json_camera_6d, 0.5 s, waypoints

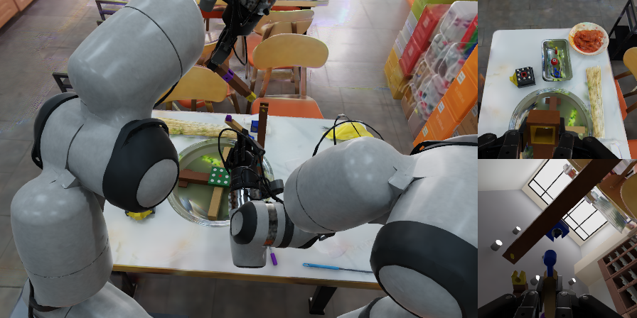R 10 -68 868, -4 -88 47, -71 35 61, 16. L -62 -245 780, -49 48 72, 16 -77 62, 37. Camera 952, 0 -63 -78
{"right": {"position": [0.010, -0.068, 0.868], "rotation": [0.707, 0.307, 0.638, -0.706, 0.353, 0.613], "gripper": 0.016}, "left": {"position": [-0.062, -0.245, 0.780], "rotation": [-0.856, -0.419, -0.304, 0.156, -0.769, 0.621], "gripper": 0.037}}

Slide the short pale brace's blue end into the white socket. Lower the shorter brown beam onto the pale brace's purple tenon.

{"right": {"position": [0.012, -0.076, 0.886], "rotation": [0.720, 0.317, 0.618, -0.693, 0.381, 0.612], "gripper": 0.000}, "left": {"position": [-0.063, -0.245, 0.780], "rotation": [-0.856, -0.419, -0.304, 0.156, -0.768, 0.621], "gripper": 0.000}}
